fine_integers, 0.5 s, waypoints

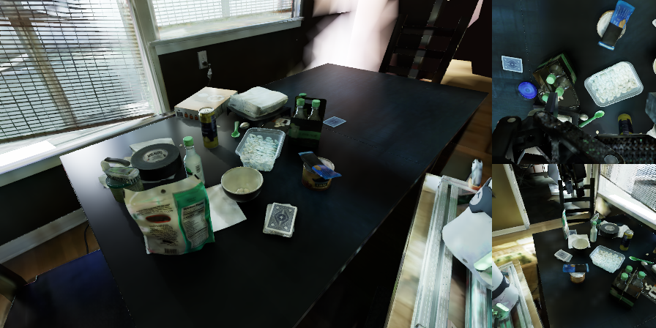R 361 -73 466, 13 -21 -97, 18 97 -18, 87. Camera 192 502 480, 51 -63 -59, -79 -61 -4
36074,-7317,46588,2543,29726,-2942,8748

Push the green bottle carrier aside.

51366,-13009,41021,-391,32304,-3066,8748
